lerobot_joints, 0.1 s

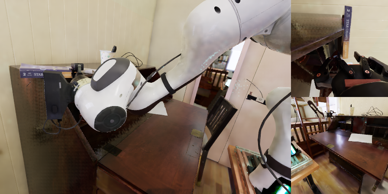R joints 48 39 -26 -93 -104 124 -131, 799 204 267, 88 -47 1, 0 1 100, 57. Camera 347 590 417, 33 -88 -33, -91 -40 15
{"j1.pos": 47.6, "j2.pos": 38.8, "j3.pos": -25.6, "j4.pos": -92.8, "j5.pos": -103.7, "j6.pos": 124.3, "j7.pos": -130.7, "grip.pos": 65}

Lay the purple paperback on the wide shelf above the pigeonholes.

{"j1.pos": 47.0, "j2.pos": 37.7, "j3.pos": -26.4, "j4.pos": -94.2, "j5.pos": -106.3, "j6.pos": 126.5, "j7.pos": -128.3, "grip.pos": 64}
